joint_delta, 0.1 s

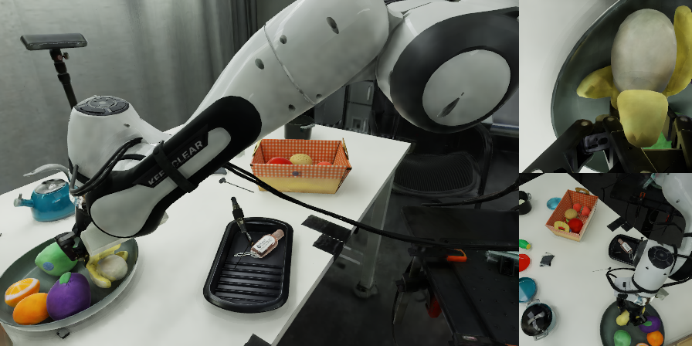R joints 6 68 -9 -58 5 147 34, 860 -2 37, 36 -6 -93, 52 84 14, 41. Camera 461 407 472, 13 -87 -48, -99 -13 -3

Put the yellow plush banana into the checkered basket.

R502482499478500505498460
